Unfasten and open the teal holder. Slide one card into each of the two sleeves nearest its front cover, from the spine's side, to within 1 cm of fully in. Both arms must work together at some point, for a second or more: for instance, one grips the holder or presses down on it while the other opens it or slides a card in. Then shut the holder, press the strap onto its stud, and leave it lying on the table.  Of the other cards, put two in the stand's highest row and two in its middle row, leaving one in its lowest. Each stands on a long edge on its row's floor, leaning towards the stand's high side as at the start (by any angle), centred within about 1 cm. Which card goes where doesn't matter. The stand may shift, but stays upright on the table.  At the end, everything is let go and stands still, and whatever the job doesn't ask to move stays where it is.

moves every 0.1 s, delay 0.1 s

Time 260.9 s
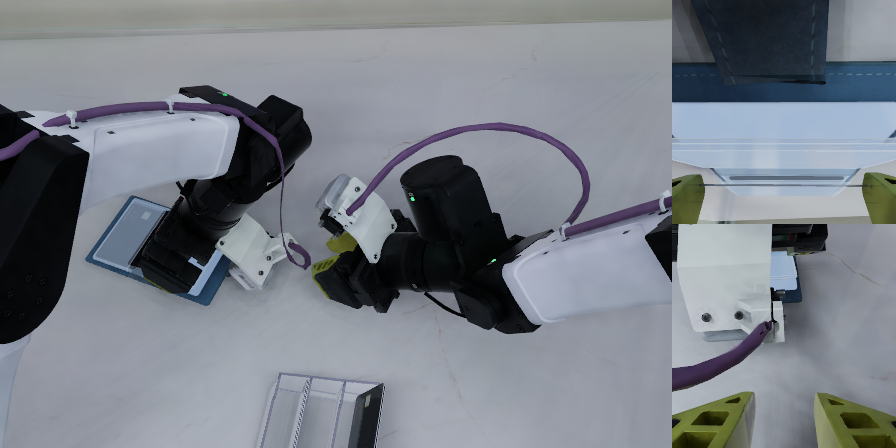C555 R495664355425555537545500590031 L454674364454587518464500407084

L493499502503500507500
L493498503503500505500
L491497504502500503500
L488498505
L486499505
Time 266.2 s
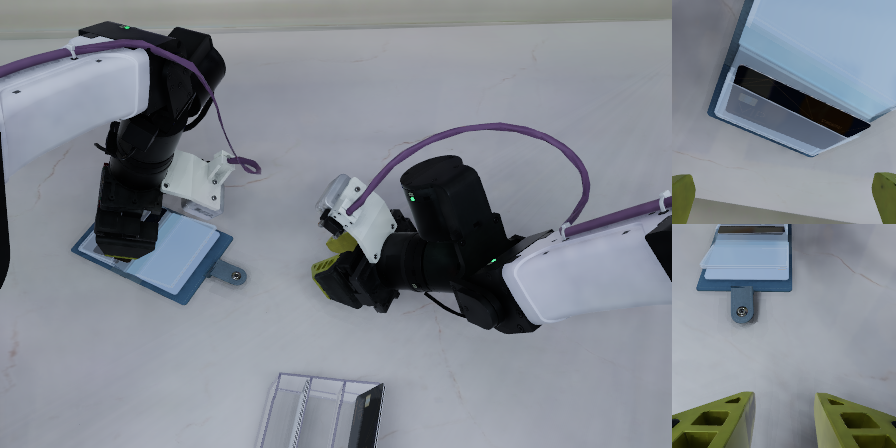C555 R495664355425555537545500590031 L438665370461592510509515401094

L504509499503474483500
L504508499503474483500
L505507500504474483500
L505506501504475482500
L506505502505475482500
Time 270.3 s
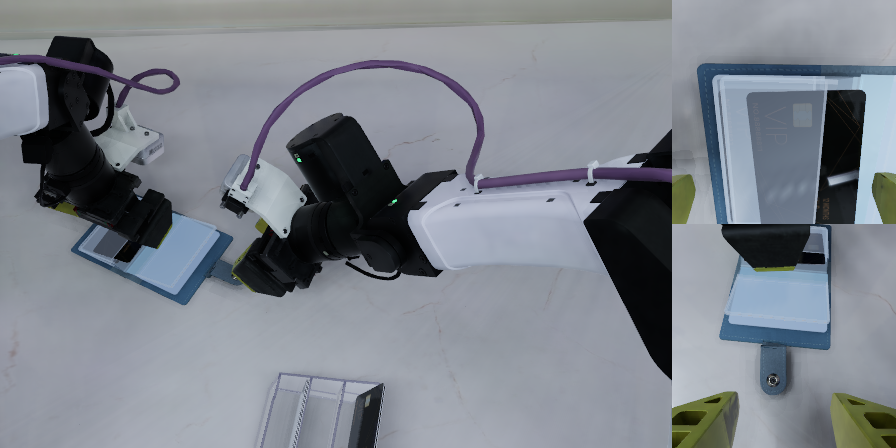C555 R474662356432568527536499593048 L436675371508599510591497458095

R490520496494498486500 L501512505498503501500
R495517496496499489500 L501511504498503501500
R497517497497499491500 L501509505498503501500
R499518497498500493500 L501508505499503501500
R498518500498500494500 L501507505499503501500
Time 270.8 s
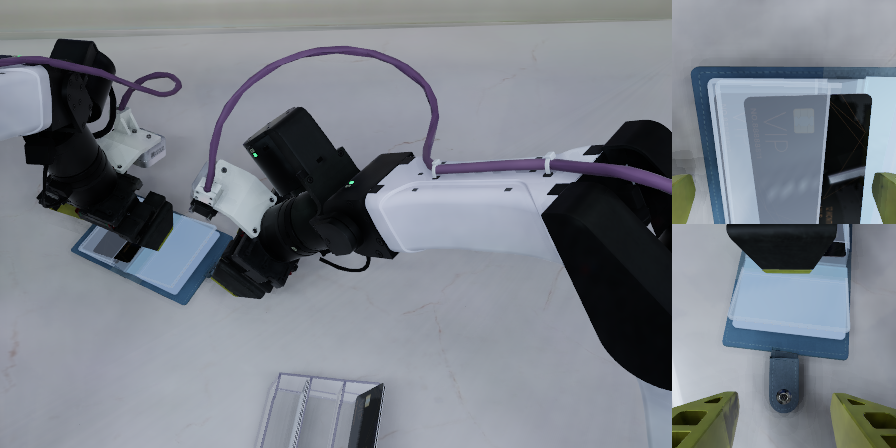C555 R470665356438575523535500594048 L436676371508599510590497457095

R496517500499500495500 L501508504499502501500
R495515501499500496500 L501508503499502501500
R494514501500500497500 L501507502
R495511501 L501505501
R496509501 L501503500
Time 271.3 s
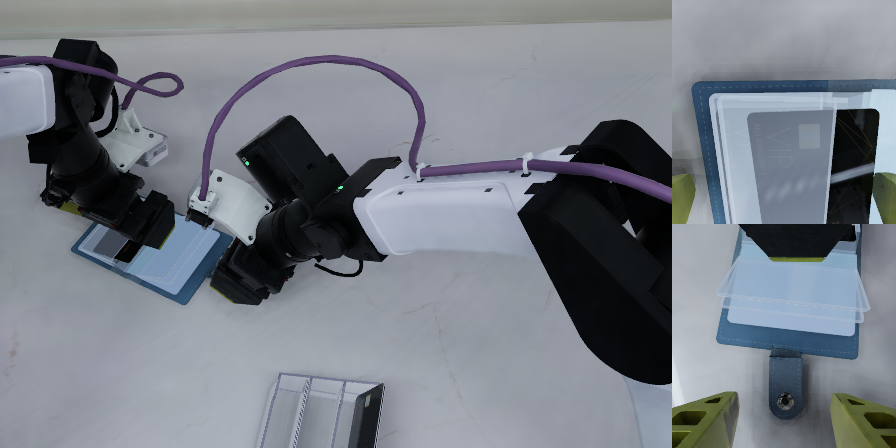C555 R469669356440577522534500594048 L436678373508599510590497456095

R496505502
R496505502 L500502499
R496505502 L499502499
R496505502 L499502499
R497504502 L499501499
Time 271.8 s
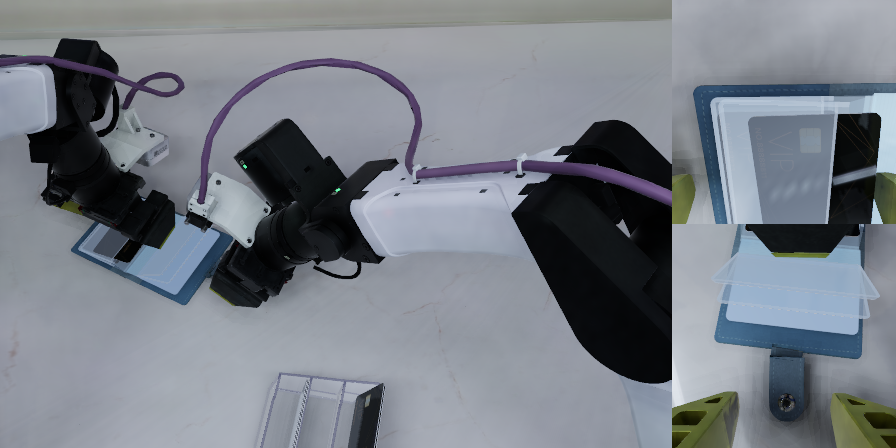C555 R469670356441577522534500594048 L436678373508599510590497456095

R498502502
L499501499
L499502499
hold
L499501499
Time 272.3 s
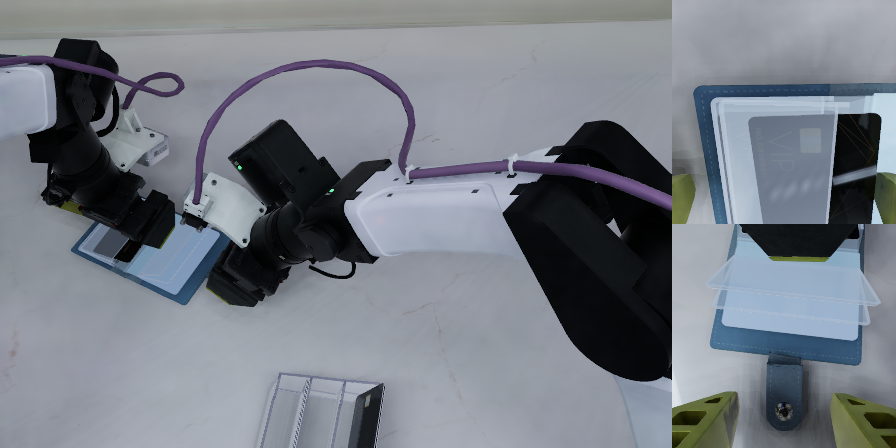C555 R468671356441578523535499594048 L436678373507599510590498456095

L499501499
L499501499
hold
R500504499 L499502498498501500495
R499508500 L499502497497501500495
R499507500 L500502496497501500495
R498507500 L500502496498501499495
R497505501 L498502497498501499495
R496504501 L498502497498501499495
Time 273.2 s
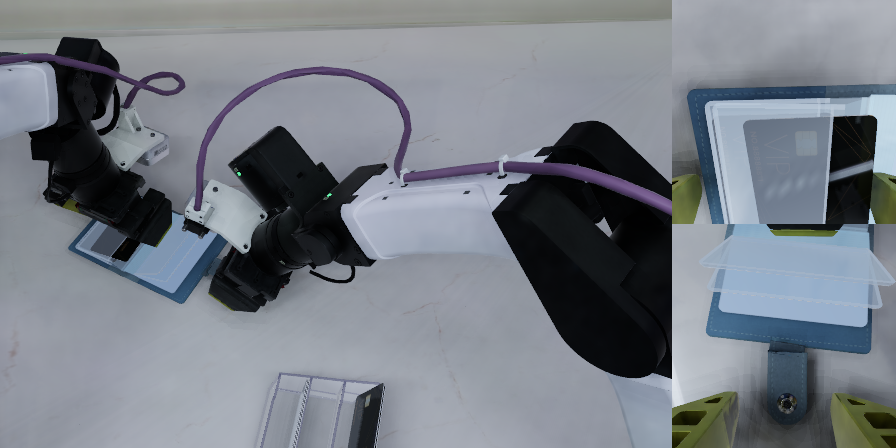C555 R468674356442579521535500594048 L435678373507599509589498455087

R496505502 L498502498498501499495
R495506502 L496502498498500499495
R496505502 L496502498498500499495
R496502502 L496502498498500499495
R497499502 L497502497498500499495
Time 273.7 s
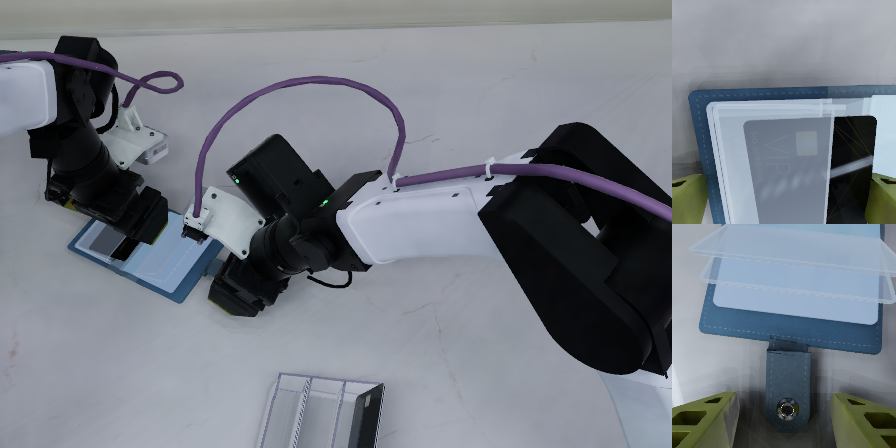C555 R467677356443579521534500594048 L435678374507599509589498455080

R497498502 L498502497498500499495
R497498502 L498502496498500499495
R498498501 L499502496498500499495
R498499501 L499502496498500499495
L500502496498500499495
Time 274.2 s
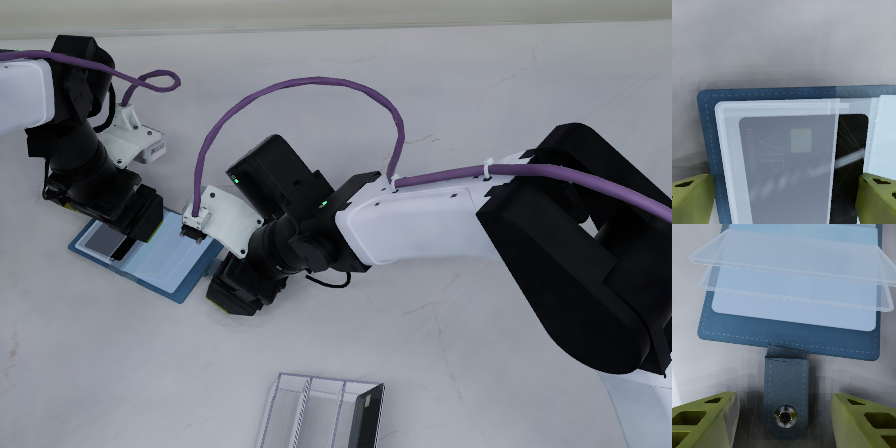C555 R467676356442578522534499594048 L434678374507599509589498455073

L501502496498500500495
R501502499 L501502496498500500495
R502502499 L502502495498500500495
R502502498 L502502495498500499495
R502502498 L502501495
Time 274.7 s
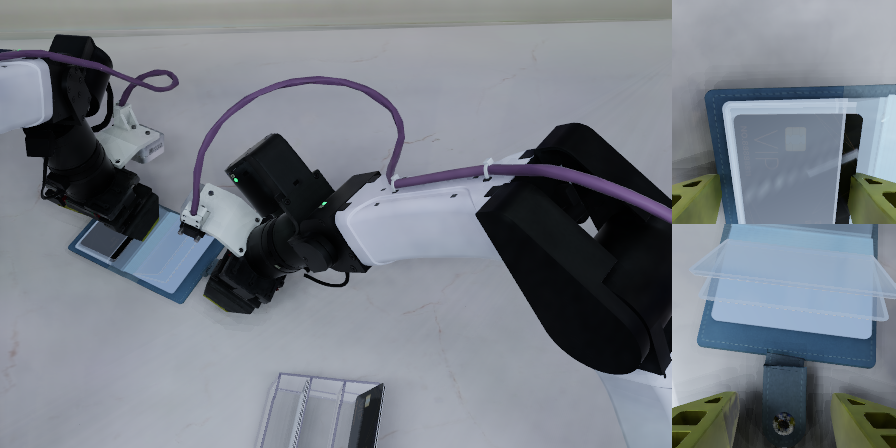C555 R466675357441577523534499594048 L433678374506599509589498455065

R502502498 L502502495
R502502498 L502501495
R502503498 L502501495
R502502499499500499495 L501501495498500499530
R501502499499500499495 L501501496498500499530
R501501499499500499490 L499502497499499500518
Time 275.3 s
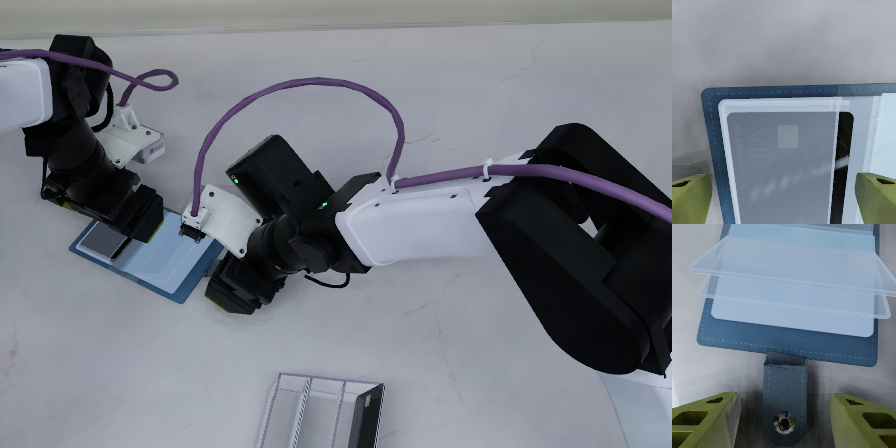C555 R466676356441578522534499594046 L435678373508599508589496454085

R501501499499500499490 L496503500
R501501499499500499490 L496503500
R501501499499500499490 L496503500
R501501499499500499490 L496503500
R501501499499500499490 L496503500
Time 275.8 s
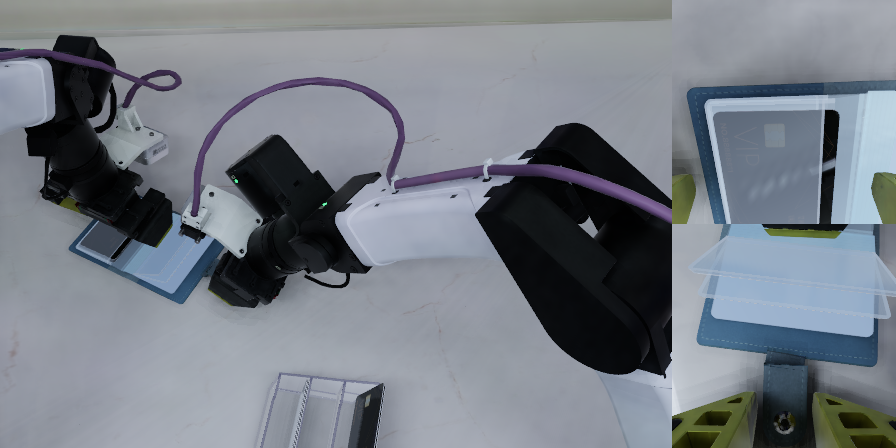C555 R466676356441578522534499594028 L435678373509599507589496454094

R501501500499500500490 L496503500
R500500500499500500490 L496503500
R500500500499499500490 L496503500
R500500500499499500495 L496503500
R500500500499500500495 L496503500
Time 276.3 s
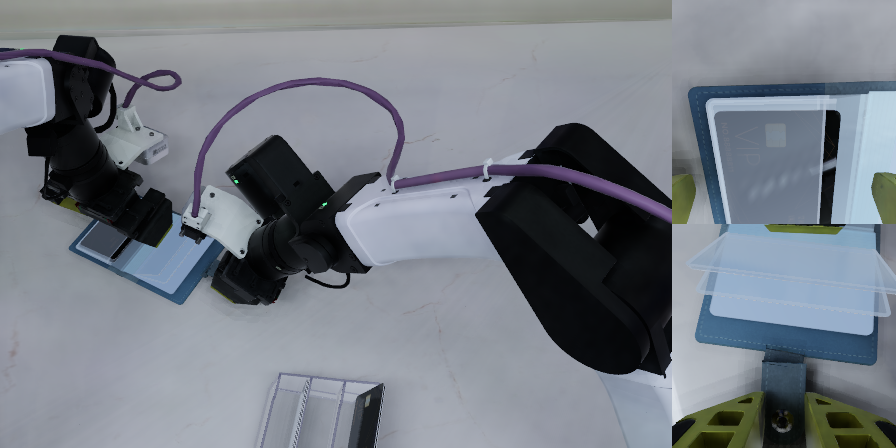C555 R467676356441578522534499594020 L435678373509599507589496454094

R500500500499500500495 L497500499498499499500
R500500500499499500505 L498497498495499496500
L499494497493500494500
L500493497492500493500
L499495497495500495500
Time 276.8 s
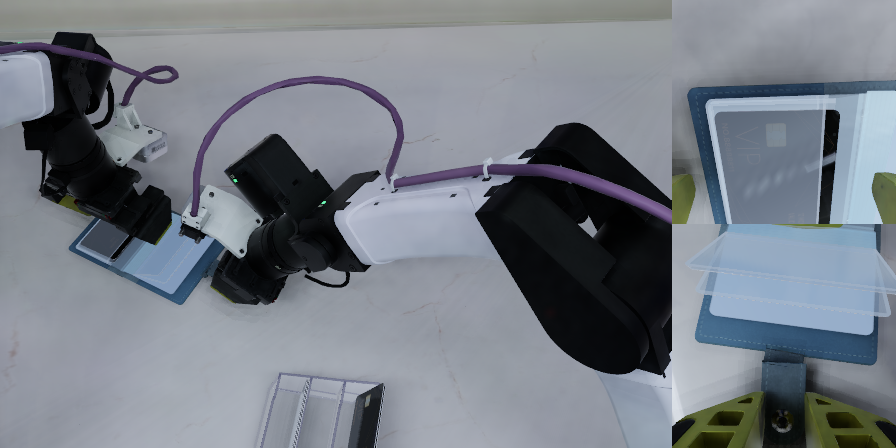C555 R467676356442578522534499594021 L435677373511599503588492454094

L498497498497500497500
L499499498
L499501498
L498501498
L499501498
L499501498
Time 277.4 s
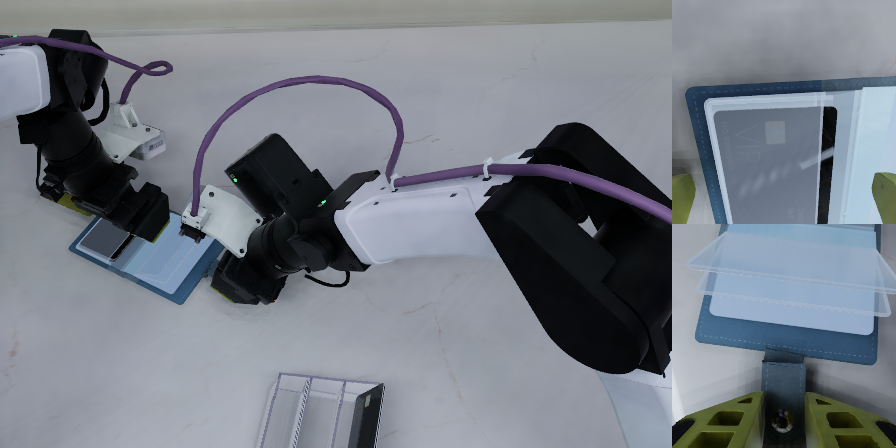C555 R467676356442578522534500594021 L435677373513599501588488454094

L499501498
L499501498
L498501498
L499501499
L499501498
L499501499
L499501498
L499501498
L499501498
L499501499
L501500497
L503500494
L505500493
L508500492
L509500491
L509500490
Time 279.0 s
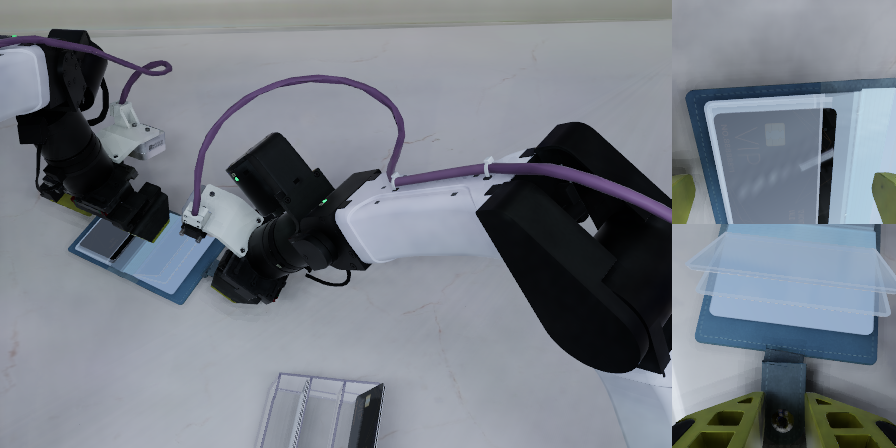C555 R467676356441578521534500594021 L435677373514599501588488454094

L509500490
L509500490498498499500
L509498492498498499500
L508497492498498499500
L508494492
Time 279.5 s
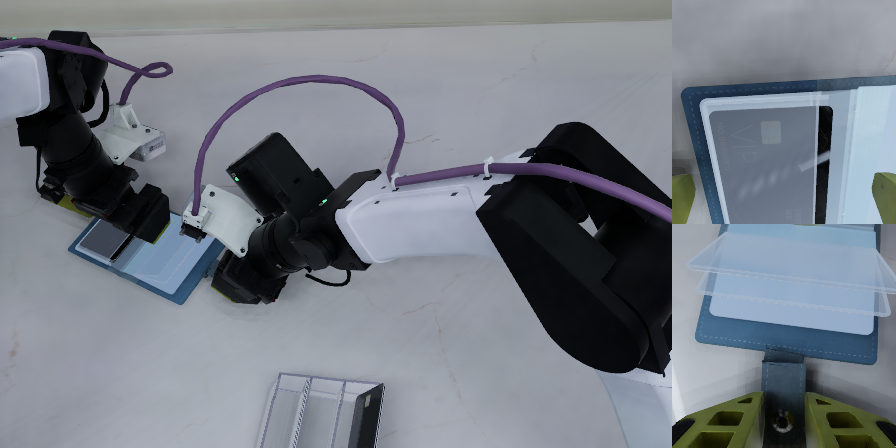C555 R467676356441578521534500594021 L435677372514599501588488454095

L508491492
L509487491
L510482491
L511478491
L512473494
L514469493
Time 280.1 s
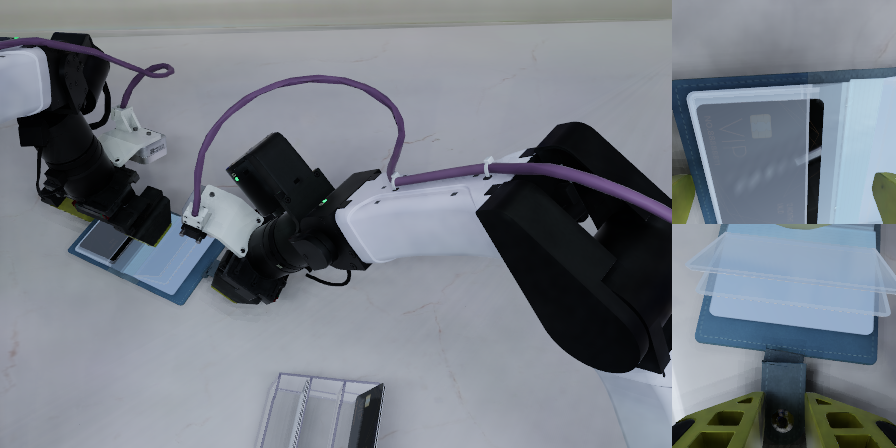C555 R467676356441578521533500594021 L436677371514599499588487455095

L517465493
L517466494
L517467495
L517468496502501497500
L516468496502501497500
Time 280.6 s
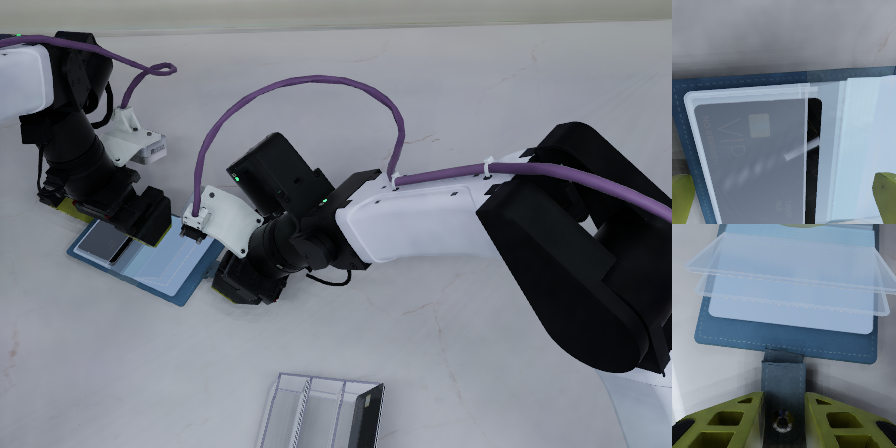C555 R467676356441578520533500595021 L436676370512599497589488456095

L517468496502501497500
L516472496503501497500
L514479497503501496500
L510490499502501496500
L502501505
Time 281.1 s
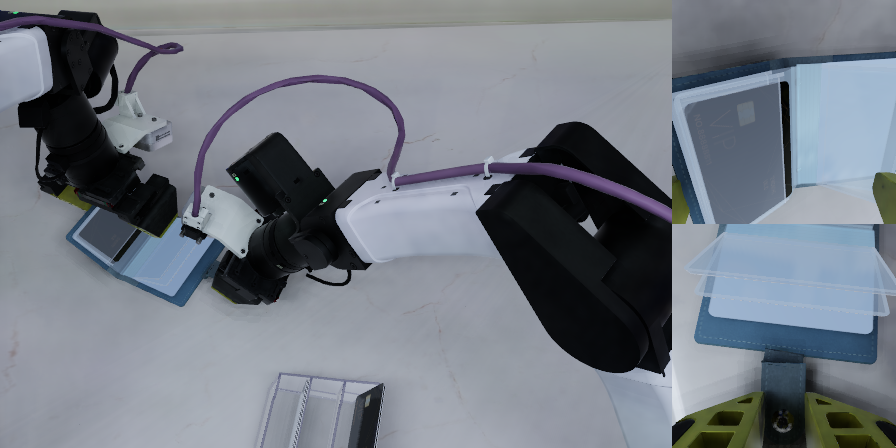C555 R467676356441578520533500595021 L441667367515599497588485455095

L489504513504498502500
L486505516506498504500
L486505515506498504500
L487505515505498504500
L490504512504499504500
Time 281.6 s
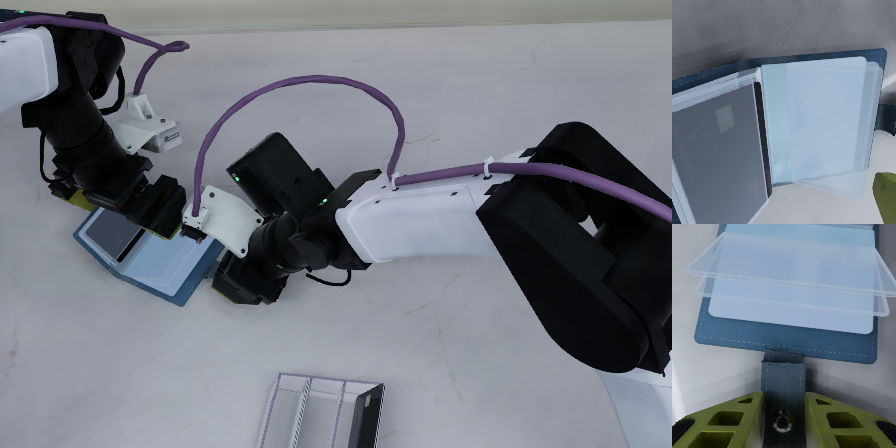C555 R467676356441578520533500594021 L443667366518598496587482455095

L493504508503500503500
L497504505
L499503503
L499503500
L500503499
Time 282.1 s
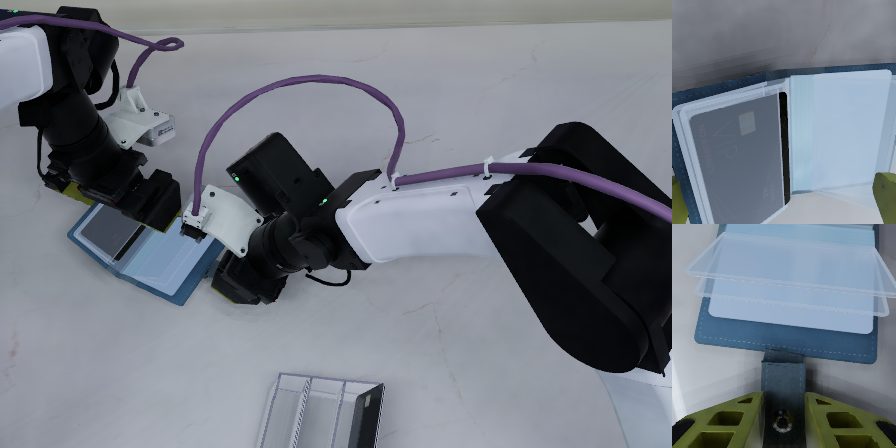C555 R467676356441578520533501594021 L441667369515599500588487455095

L500503498
L501502498
hold
L501500498
L501501498
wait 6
R500500500501500500529
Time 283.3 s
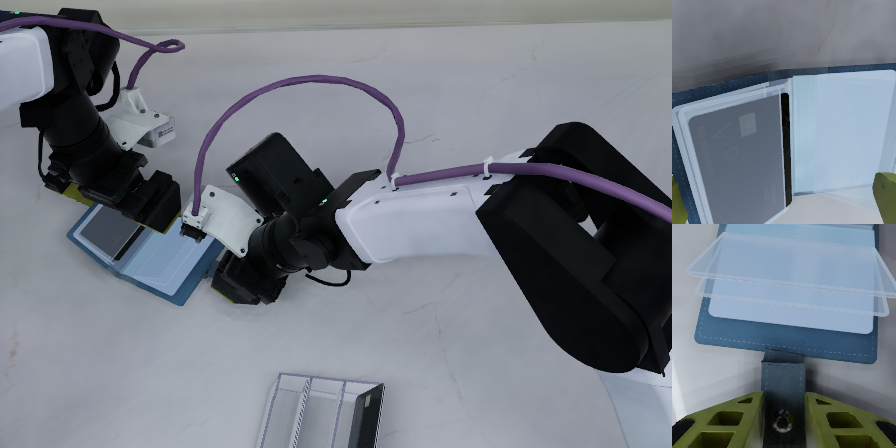C555 R467676356441578521533500594021 L441668369515599500588487455095

R500500500501500500529
R500498500501500500518
R500498498
R500498498
R500498498
R500491498
R500484498
R513478493
R526471488
R533468485
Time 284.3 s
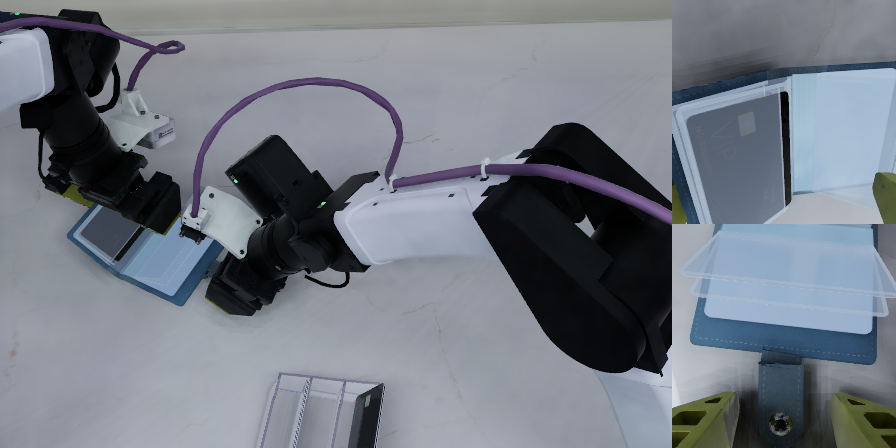C555 R468677356442579521534500594048 L441668369515599500588487455095

R531466489497506502500
R523468494495511503500
R521476496490517503500
R520482498487522502500
R520484498486525502500
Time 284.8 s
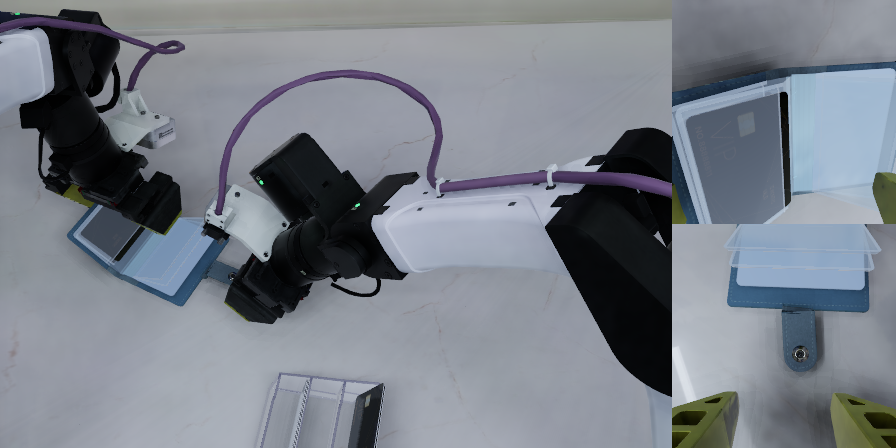C555 R474670350443579522541505591048 L441668369515599500588486455095

R519485498485527502500
R519484497485528502500 L507497496
R519484498485528502500 L514494492
R519484496485528502500 L520492489
R518484495485528502500 L524489489
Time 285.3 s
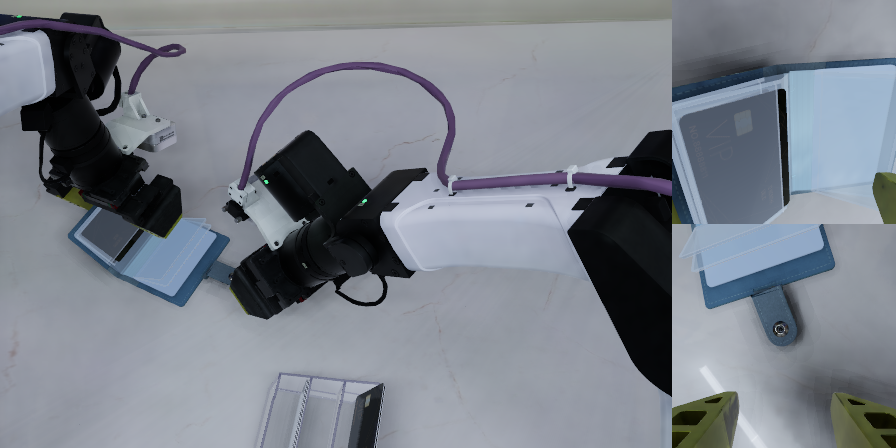C555 R479669350449583524566520572048 L442669368515599498588486455095

R517483494486528502500 L529484488
R516483494486527502500 L531480488503497500500
R515482493486527502500 L531477488505497500500
R514482494487526502500 L530476490505496500500
R511480496490520502500 L521478494506496500500
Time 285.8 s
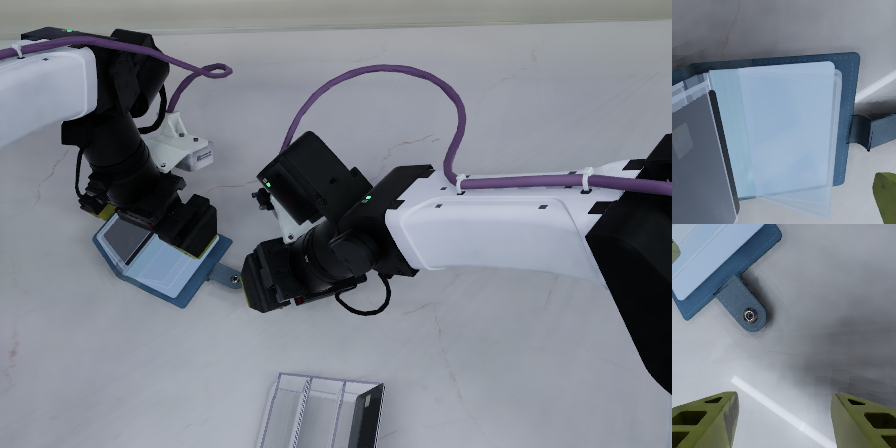C555 R485670348457588523586532540048 L454669361514599494587485453095

R510478496491520503500 L516481498506496500500
R509476497490522504500 L512483498505496500500
R509473498490525504500 L509483501506496499500
R509473498489526504500 L507483503506497499500
R510474497488526503500 L505482505507497499500
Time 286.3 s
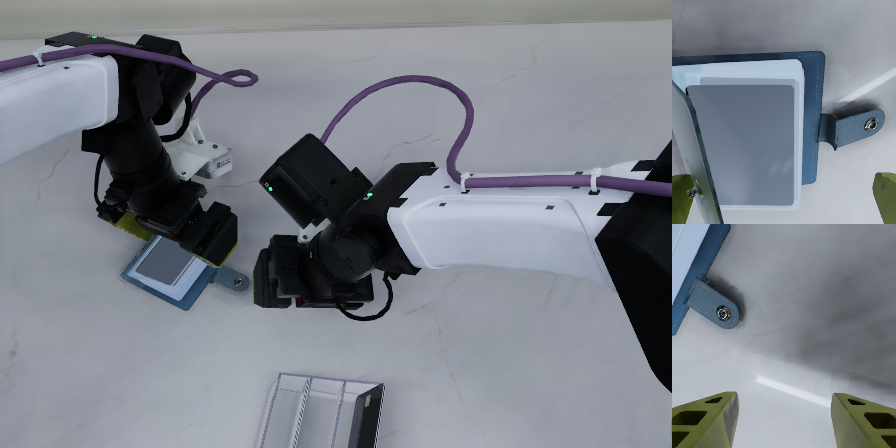C555 R488670347462590520592536515048 L457669358514599493588484454095

R511474496488527503500 L505482507507498499500
R512475496488527503500 L505482507507498499500
R513476496488527503500 L505482507507498499500
R510476498491520502500 L504484506507498499500
R511476498491520502500 L503489506505499500500
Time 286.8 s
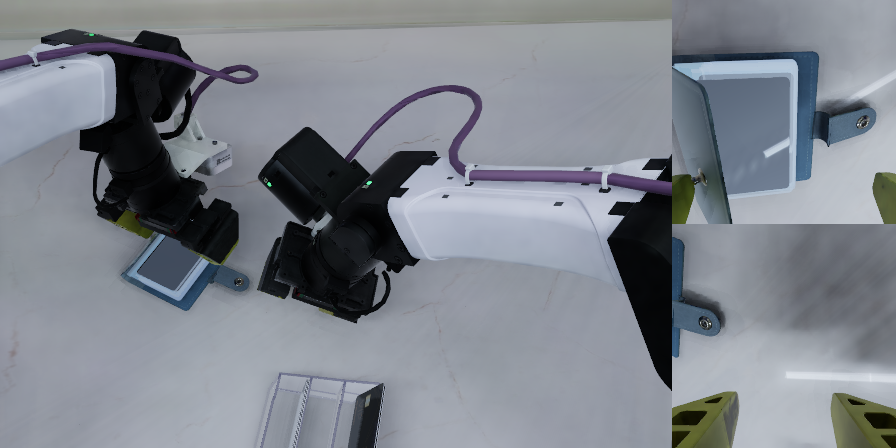C555 R491669345466593516591536482048 L458666359515599496588485455095

R511476498490522503500 L501496504
R511478498492518502500 L499502502
R509479499495512502500 L498502502
R506478500498507502500 L498502502
R505478501499504502500 L498502502
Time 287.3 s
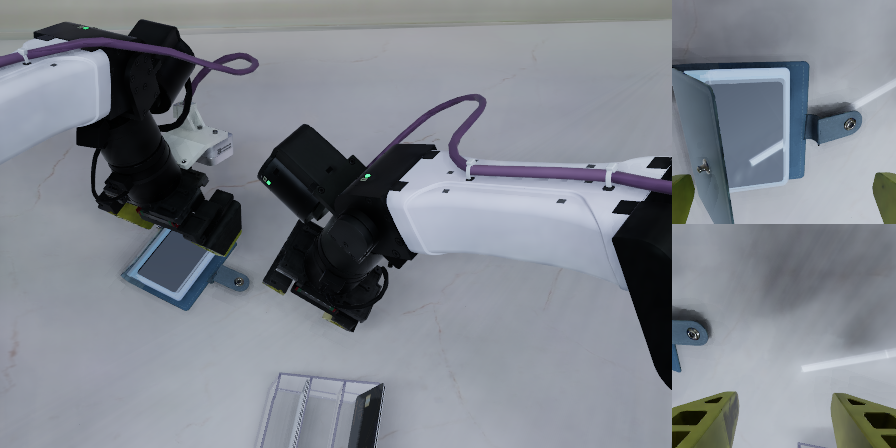C555 R492669343469594514586534462048 L459663359516599499588486455095

R505477502500503502500 L498502502
R505477502500503502500 L499502502
R503480501 L499502502
R504488501 L500502501
R504498500 L500502501
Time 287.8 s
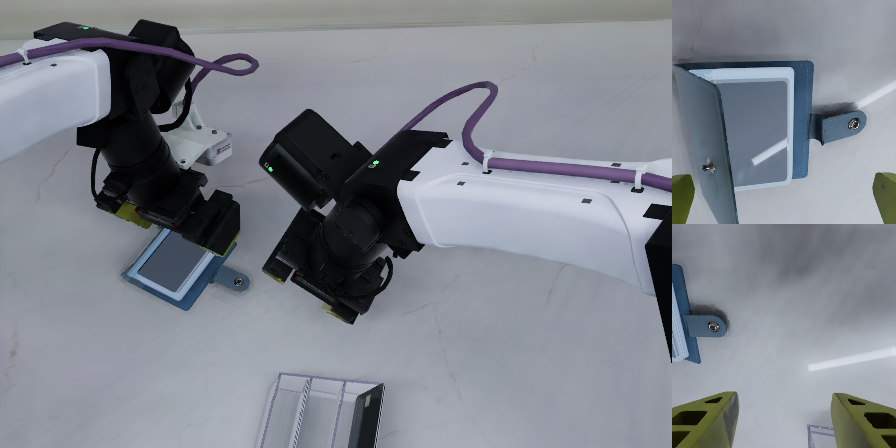C555 R492663343467593515584536460048 L458664360515599500589487455095

R504504500 L500502501
R502504499 L500502501
R500503500 L500502501
R500503500 L500502500
R500503500 L500502500
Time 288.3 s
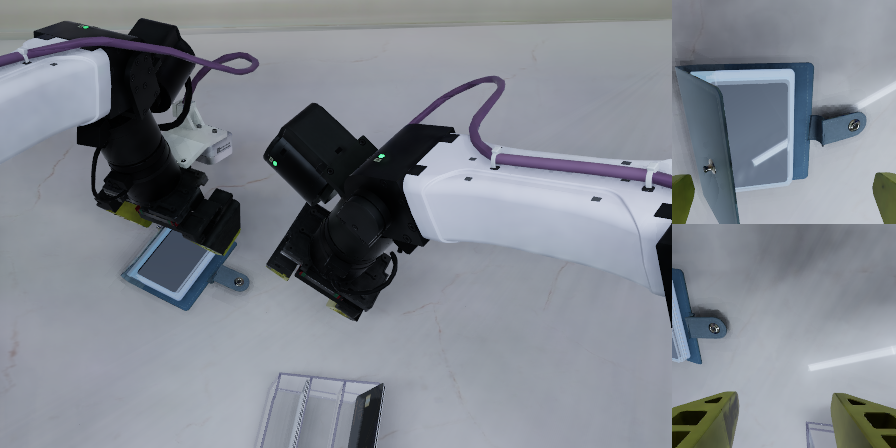C555 R494662343468594515584535459048 L459663360515599500589487455095

R500503500
R500503500
R500503500
R499503500
R499503499
R499503499
R499503500
R499503500500499500487 L500489500500500500460
R499502500500499500487 L500478500500500500460
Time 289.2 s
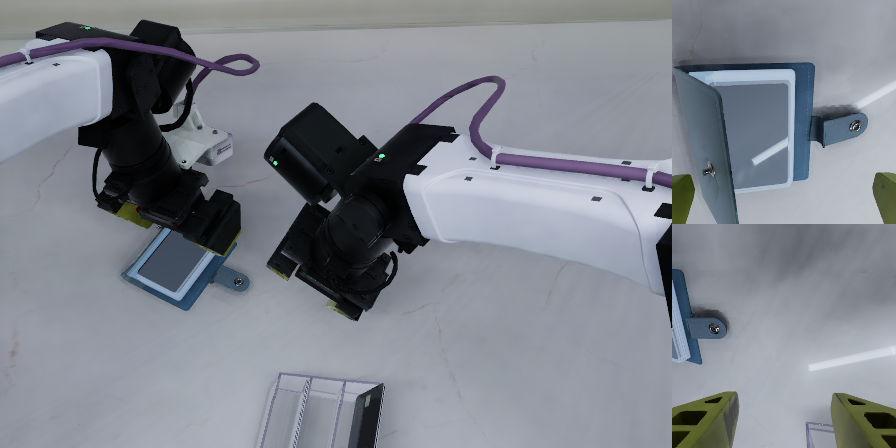C555 R494662344468594515584535459046 L459664360515599500589487455086

R500502500500499500492 L499470498499500500460
R500502500 L498468493497500500460
R500502500 L491479489495493496460
R500502500 L486490487493487491473
R500502500 L482497487492482487489
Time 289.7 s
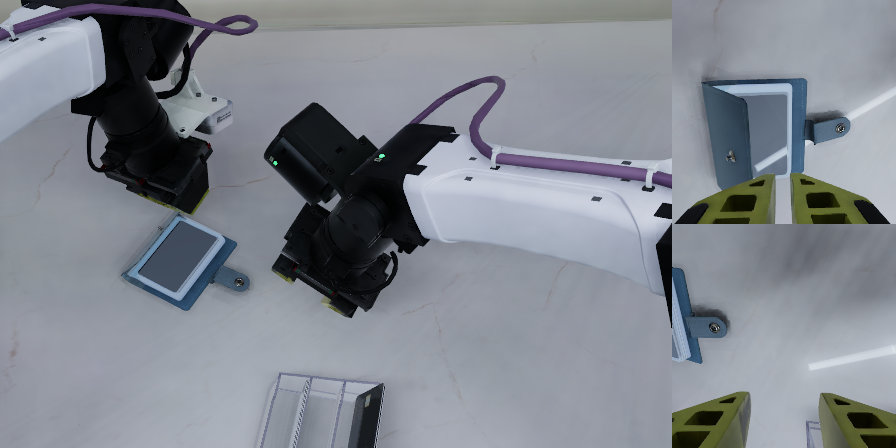C555 R494662343468594515584535459036 L459656364516599503589487456005

R500502500 L481497488493478483500
R500502500 L486493492496477481500
R500503500 L491489496498477479500
R501503499 L493488499499477479500
R501503499 L493490500499477479500
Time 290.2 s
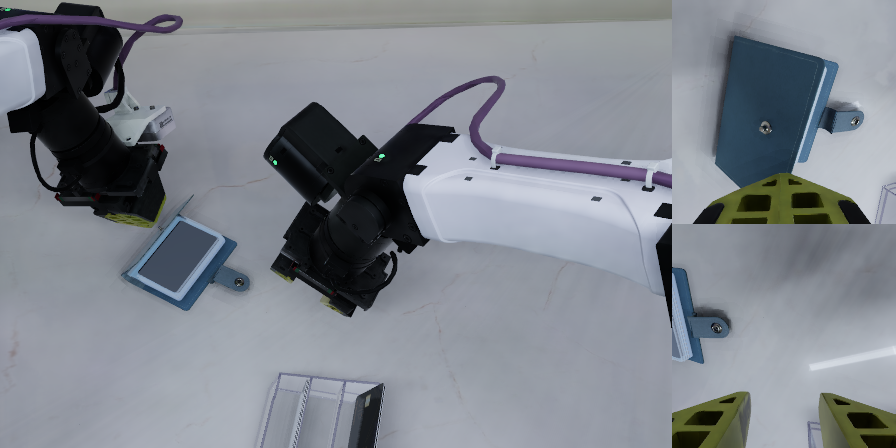C555 R493662344468593515584536460036 L450659361531595500594470483000

R501502499 L493490500499477479500
L494490500500477478500
L495489500500477478500
L496489500500477478500
L496494497501482482500
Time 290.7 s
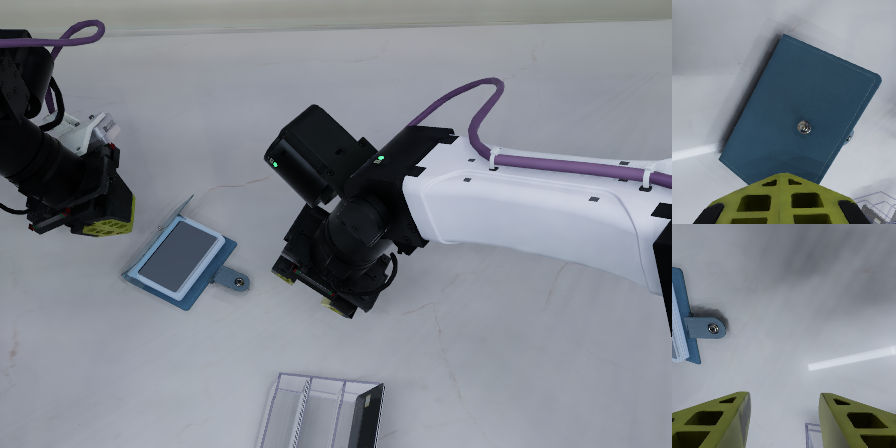C555 R494663343468594515584535460036 L444661361547588508587452512000

L496499493502487485500
R491504504 L501504489503492489500
R482508509501501501500 L506506488504496492500
R472509513 L512505490505498493500
R465503519503502504500 L516504494505499494500
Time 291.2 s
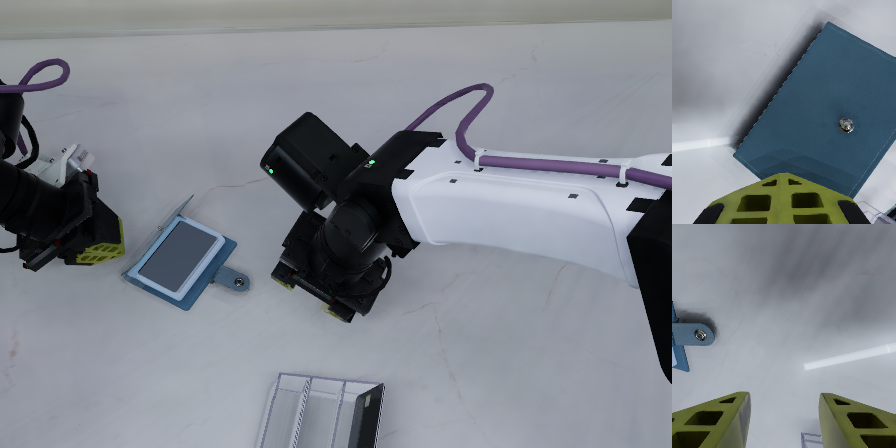C555 R493667344470595513585532459036 L442667357555583512579444525000

R461496520504503505500 L516503496505499495500
R461495517504503505500 L516502497505499495500
R469495511503503504500 L514500496504500495500
R474496509503503504500 L511499497504500495500
R478495508503503503500 L509498497503500496500
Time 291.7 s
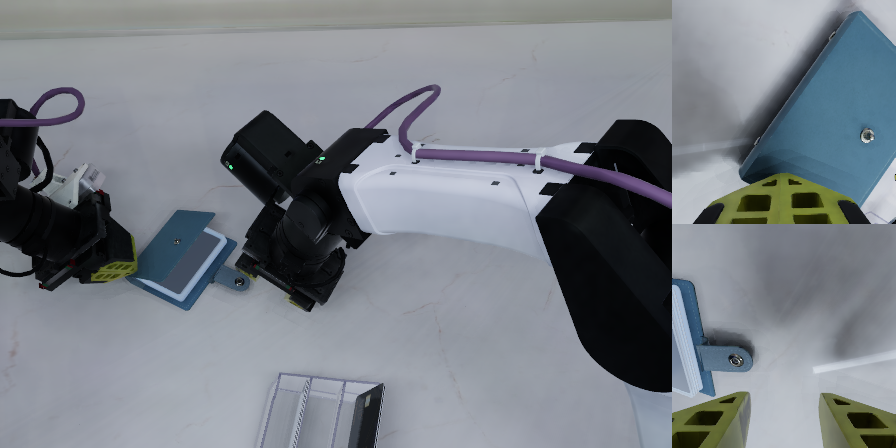C555 R483671349468594513584534459036 L444672356555582515578443525000

R478494509503503503500 L509498496502500496500
R478493509503503503500 L509499495502500496500
R480493508503503503500 L508499494501500496500
R483493506503503502500 L507499494501500496500
R486492504503503502500 L507501494500500496500
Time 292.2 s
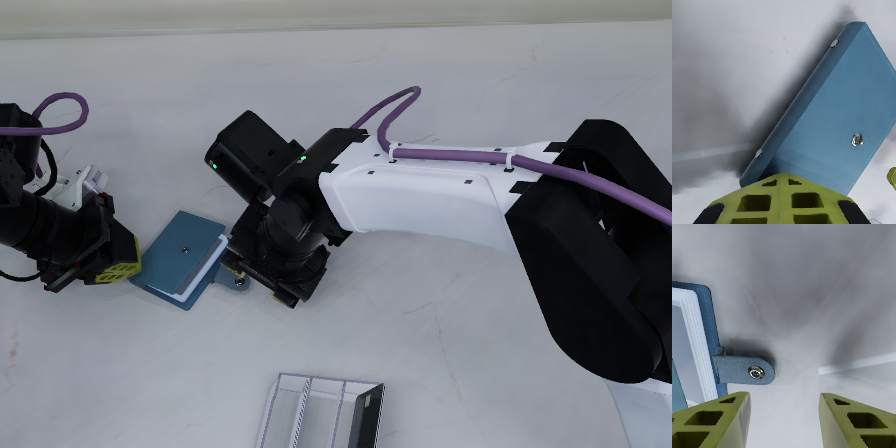C555 R478673351467593514584535458036 L445674356555582517578442524000

R488491503503502502500 L507503493500501496500
R490490503503502502500 L507506493500501496500
R490491504503502502500 L507505492499501496500
R490491504503502502500 L507505492499500496500
R492492503503502501500 L506504492499500497500
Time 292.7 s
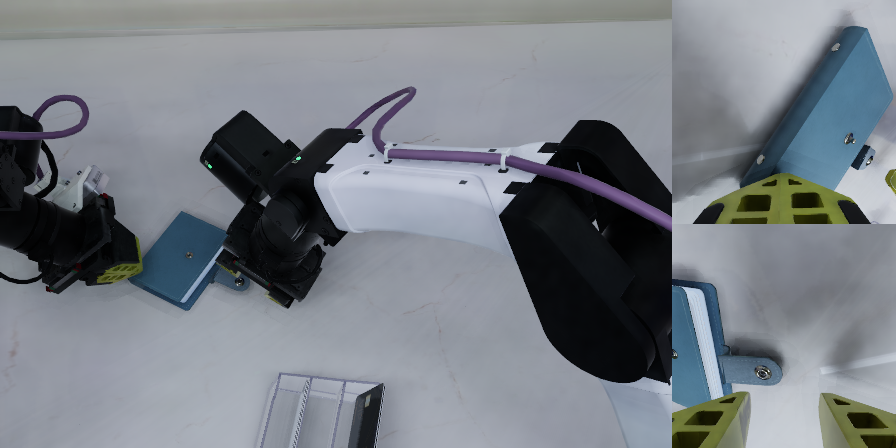C555 R477673352466593514583536458036 L445674357556581518578441524000

R495495502 L506504493499500497500
R499499502 L506504492499501497500
L506504492499501497500
R502501501 L506504492499501497500
L505504492498501498500
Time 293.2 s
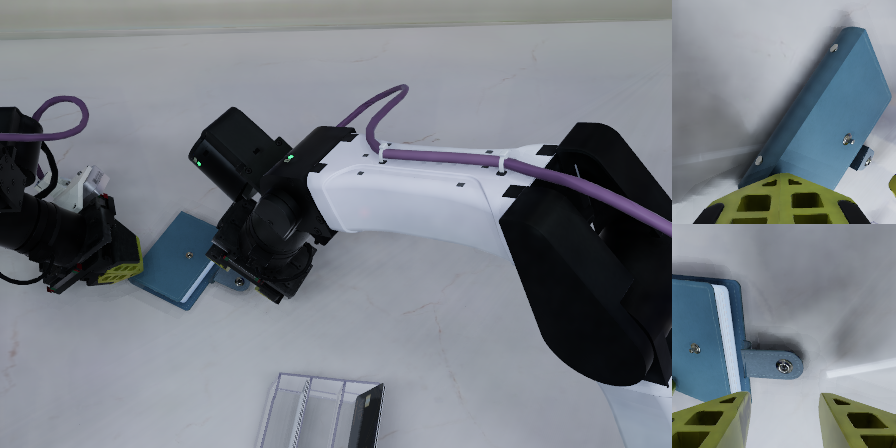C555 R475671352466592517582538458036 L445674357556581518577441523000

L505504492
L505504492
L505504492
L505504492
L505504492
R499504501 L505504492
R498507502 L505504492
R497510503499500499500 L504504492
R496510503 L504504492
R496507504 L505504492
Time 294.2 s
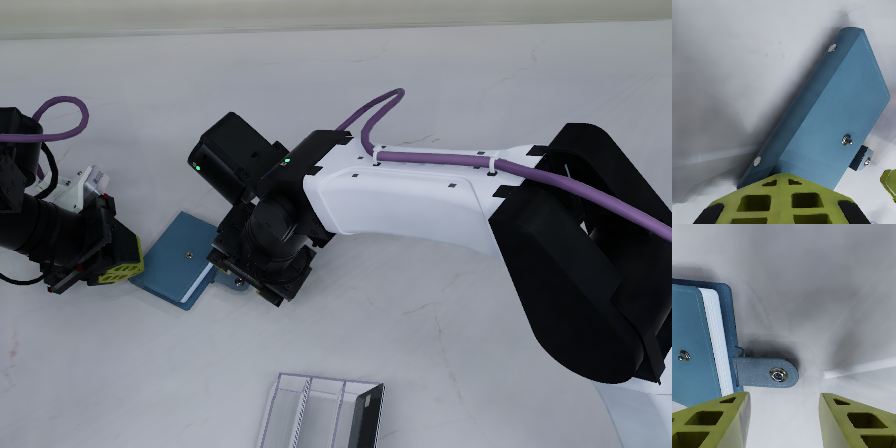C555 R475673352467593516583537457036 L445674357557580519577440523000

R497506503 L505504492
R496506504500500500500 L504504492
R495506505 L505504492
R496504504 L505504492
R498502502 L505504492
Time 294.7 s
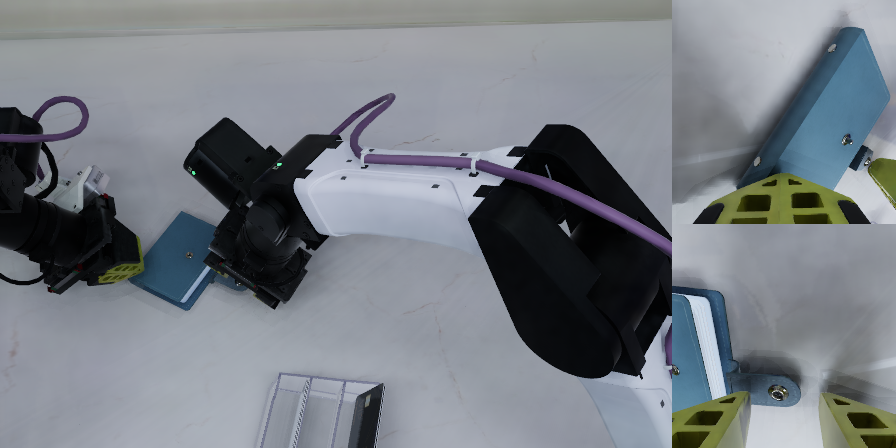C555 R474677353468594515583535457036 L445674357557580519577440523000

R499499502 L504504492
R499499502 L505504492
R499499502 L504504492
R499499502 L505504492
R499499502 L505504492
R499499502 L504504492
L504504492
L504504492
L504504492
L504504492
L504504492
R498500501 L504504492
R497500503 L505504492
R495500504501499500500 L504504492
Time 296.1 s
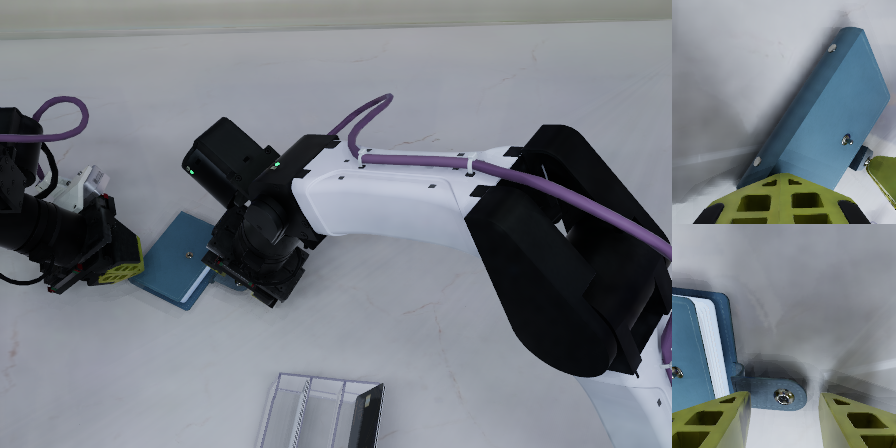C555 R473676354467593516583536457036 L445674357557580519577440523000

R496500502500500500500 L504504492
R496498502501500501500 L504504492
R496495503 L504504492
R494490503502500503500 L504504492
R493486505502500503500 L504504492
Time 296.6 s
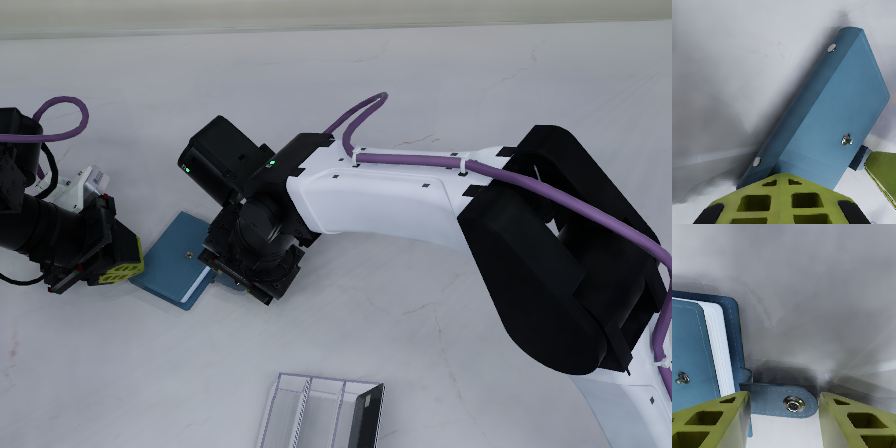C555 R472677355468593516583536457036 L445674357557580519577440523000

R491480505503500505500 L504504492
R489475506504500506500 L504504492
R487473507505500507500 L504504492
R484469509506500508500 L504504492
R480467511506500509500 L504504492
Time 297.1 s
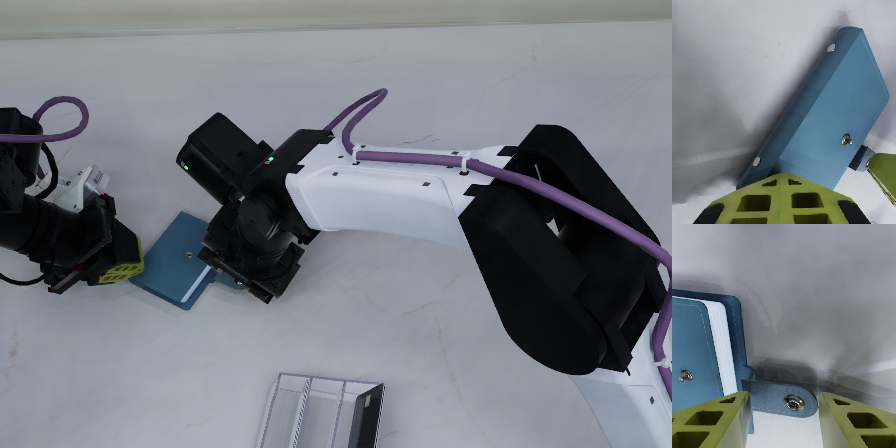C555 R472676355468593516583536457036 L445674357557580519577440523000

R477467512506500510500 L504504492
R472469513507500511500 L504504491
R469474514506499512500 L504504491497500499500
R470482511505499510500 L504504491497500499500
R476495505501499506500 L504504491497501499500
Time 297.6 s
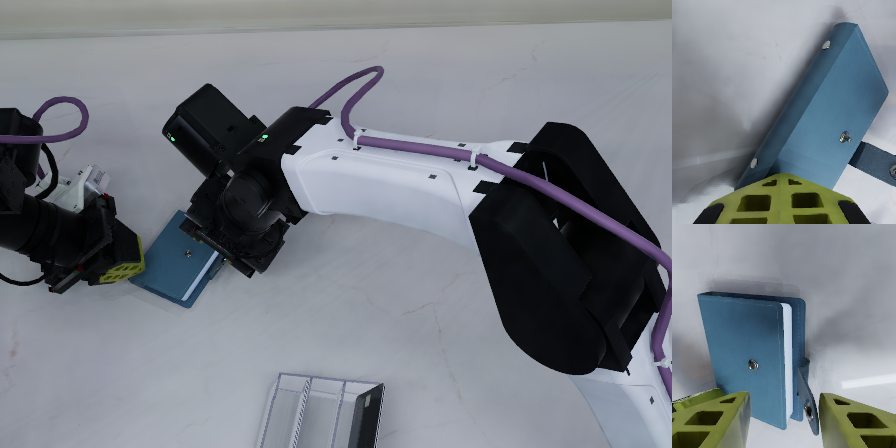C555 R466667360461589523580545459036 L446674357557580519576440523000

R479503501499499504500 L503504491497501499500
R480504499499499504500 L503504491497501499500
R480503498499499504500 L504504491497501499500
R481502497499498504500 L504504491497501499500
R482501497499498504500 L503504491497501499500
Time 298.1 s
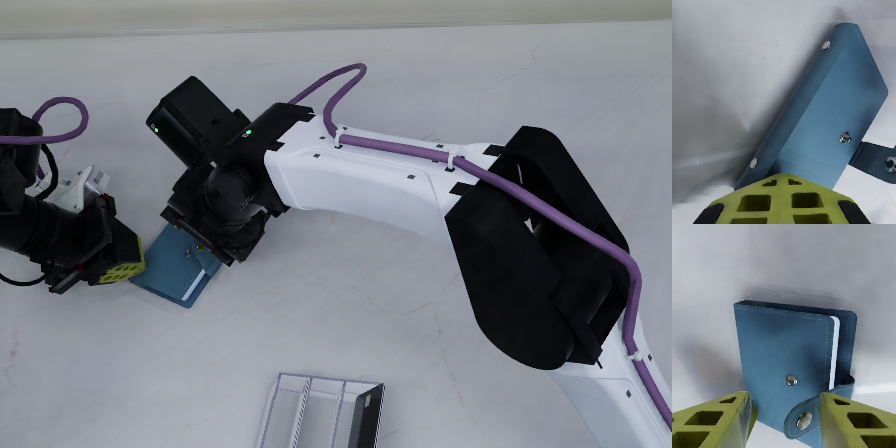C555 R461668364459588525578548460036 L446674357557580520576440523000

R483502496499498503500 L503504491497500499500
R483502497499498503500 L503504491497501499500
R483501496499498504500 L503504491497501499500
R485502495499499503500 L503504491497501499500
R486502494499499503500 L503504491497501499500
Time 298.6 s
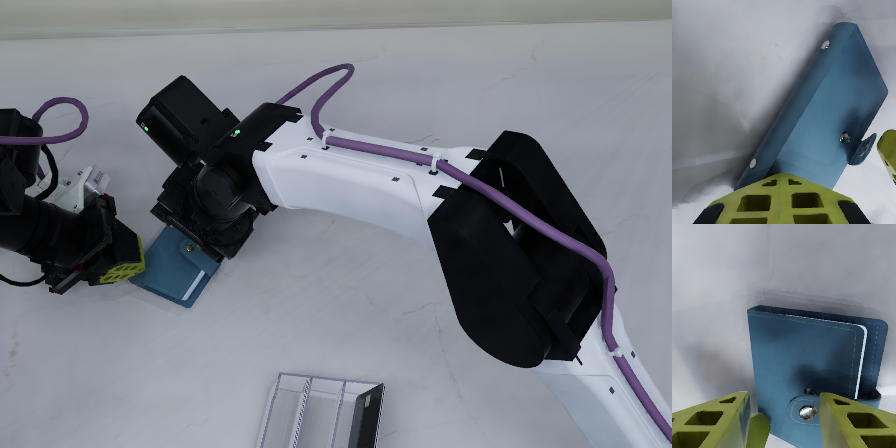C555 R457669366458587526577549460036 L446674357557580520576439523000

R488501494499499503500 L503504491497501499500
R490501493499498503500 L503504491497500499500
R491500493499498502500 L503504491497500499500
R492500493499498502500 L503504491497501499500
R492500493498498502500 L503504491497501499500
